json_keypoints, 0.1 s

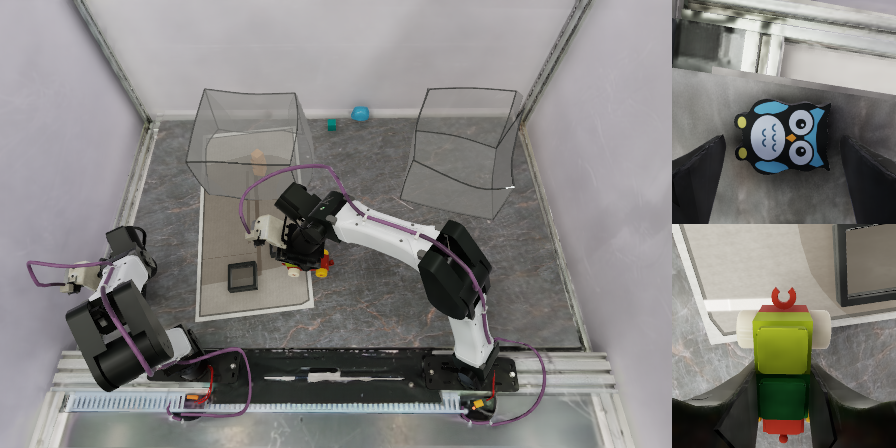R 226 72 86, 0 44 -90, 100 -1 -1, 32. L 136 492 25, -15 68 -72, 98 19 -2, 84. Camera -167 -24 966, 49 2 -87, 3 -100 -1
{"right": {"points": [226.5, 18.4, 193.7, 200.5, 71.8, 86.3, 252.0, 71.4, 86.0]}, "left": {"points": [153.4, 410.4, 111.6, 187.1, 501.8, 24.3, 84.9, 482.3, 26.5]}}

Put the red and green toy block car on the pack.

{"right": {"points": [233.9, 47.9, 198.1, 218.1, 105.1, 93.3, 238.0, 107.0, 93.2]}, "left": {"points": [153.4, 410.3, 111.4, 187.4, 501.7, 24.1, 84.4, 482.0, 26.3]}}
